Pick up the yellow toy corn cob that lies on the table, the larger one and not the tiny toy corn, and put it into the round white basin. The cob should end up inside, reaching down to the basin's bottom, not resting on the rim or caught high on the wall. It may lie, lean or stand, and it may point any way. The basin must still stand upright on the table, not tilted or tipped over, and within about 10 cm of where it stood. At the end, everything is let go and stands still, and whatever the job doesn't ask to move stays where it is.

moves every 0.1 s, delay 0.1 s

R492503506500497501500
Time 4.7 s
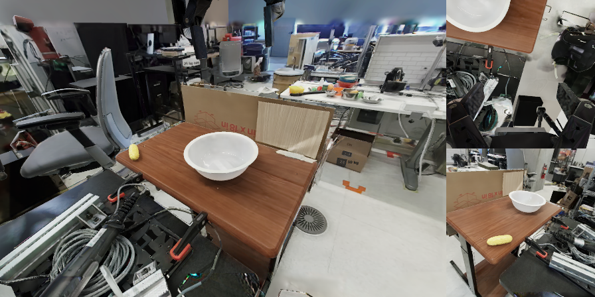C533 R503510314511599489591486462088e401418253

R484507512500494501500
R465515527501490502500
R450521538502487502500
R438526548503484502500
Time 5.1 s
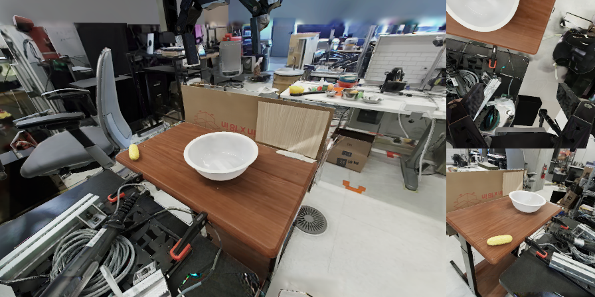C533 R498513319510599488594487467088e401418253

R432528551503483502500
R430529551504482502500
R430530550504482502500
R431532549504482503500
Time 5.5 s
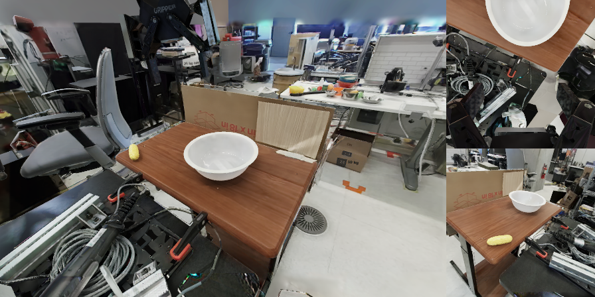C533 R478522335508599491599490486088e401418253

R433533549504482503500
R435536550503482504500
R437539551503481504500
R438542551503481504500
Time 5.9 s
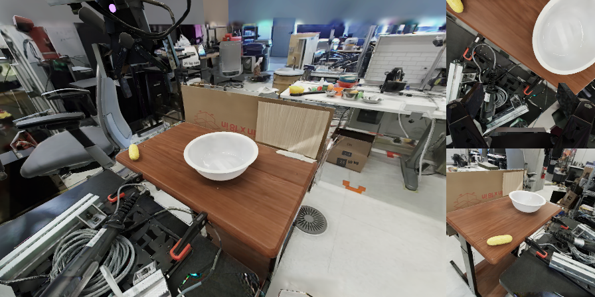C533 R457532350507600495600493505088e402418256

R439545551502480504500
R441549551502481504500
R442552551502481505500
R447556549502483505500
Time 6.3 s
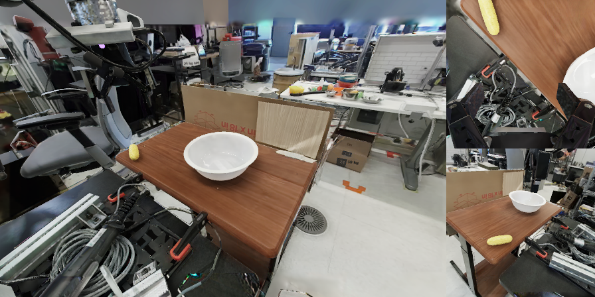C533 R437545364505600498597496525088e406418268

R452559547501484504500
R464558540501487504500
R474556533501488504500
R487544524501492503500
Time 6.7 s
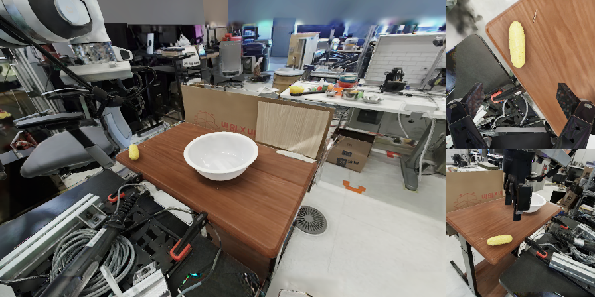C533 R422562374502600500592499539088e409421285

R496533517501495501500
R501518513
R502507510
R503501509
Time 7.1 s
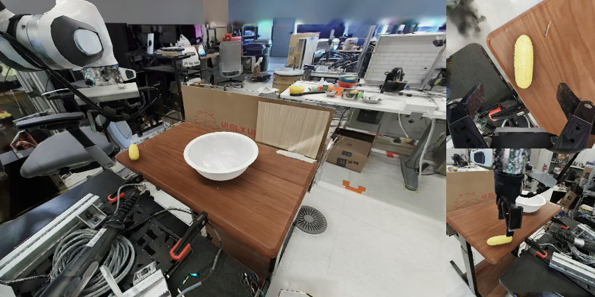C533 R419572377499600499590501543088e412424296

R503498508
R503498507
R503499506
R502499505
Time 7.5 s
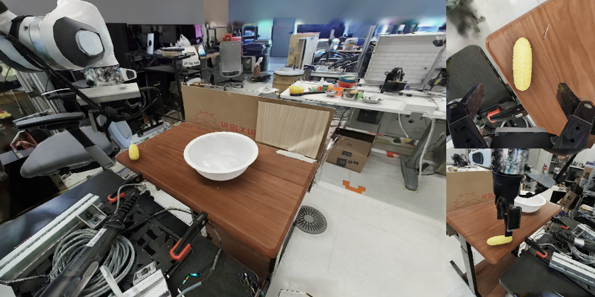C533 R419572378500600500590500544088e412425297

R502500503
R502501502
R501501500
hold
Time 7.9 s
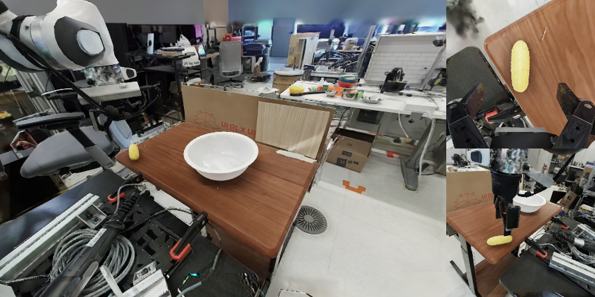C533 R419572379500600501590500545088e412425297

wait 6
R500507500
R499514501
R499523501499500500494
R498527500499501501494
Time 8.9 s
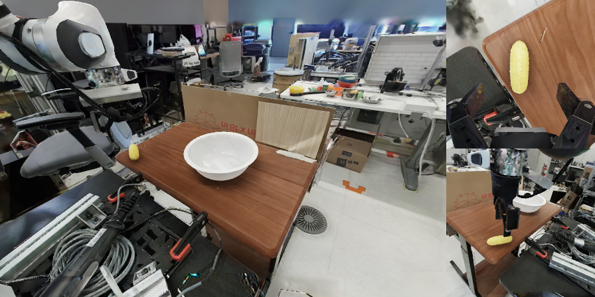C533 R419574379500600501589499545088e412426299

R498526501
R498521502
R499517503500501500495
R499513503500501499495
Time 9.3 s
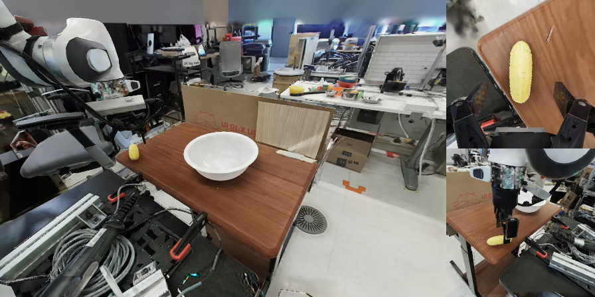C533 R419581379499600500589501545082e414429304

R499511503
R498510502
R497509502
R497509502
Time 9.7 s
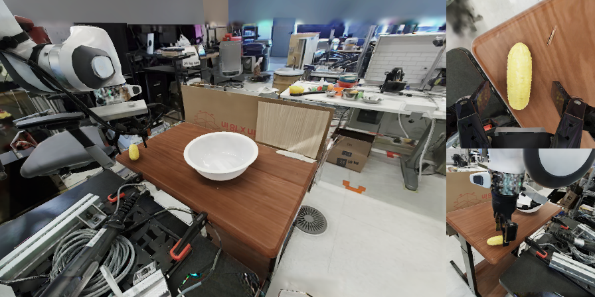C533 R420584379500600500589500546077e415430307

R498509502
R498506502500503500485
R498504502500503500485
R498502502500503500488
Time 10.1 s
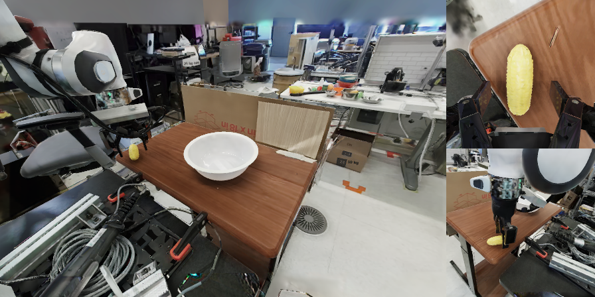C533 R420587379500600500589500546069e415432309

R498500502
R498500501
R498500501
hold
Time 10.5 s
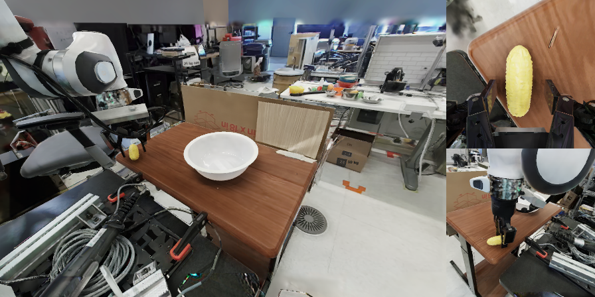C533 R419587379500600500589500545062e415432309

hold
hold
hold
hold
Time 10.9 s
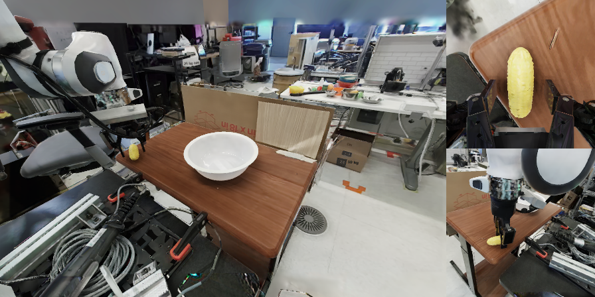C533 R419587380500600500590500544062e415432309

R501500500500499500460
R500500500500499500460
R500500500500499500460
R500500500500499500460
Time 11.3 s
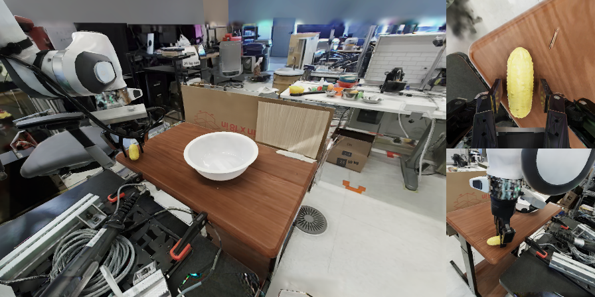C533 R419587380500600500590500544044e415432309

R500500500500499500461
R500500500500499500471
R500500499500499500473
R500500499500499500474
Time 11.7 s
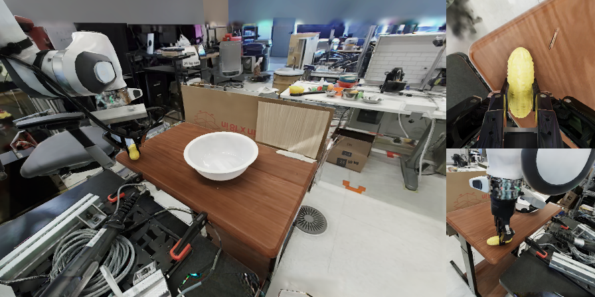C533 R419587380500600500590500544027e415432308

R500500499500500500474
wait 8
R503493499
R505487498
R520474493
R535462489
R554454481
R565451474
R570454470
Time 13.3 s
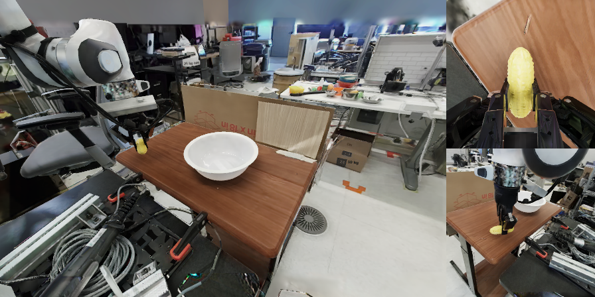C533 R430580379501600501589499545027e417429303

R571458468
R570464468
R570469469
R570474471
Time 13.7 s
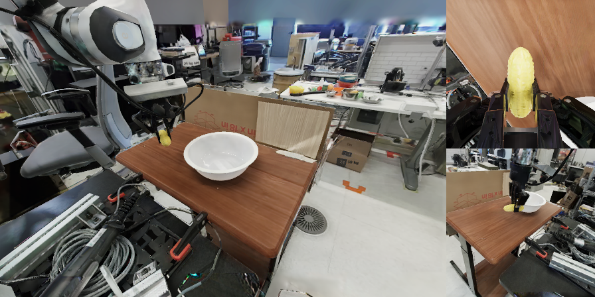C533 R454569371502600501590498544027e420424293

R571478474
R570483477
R569488479
R559495484
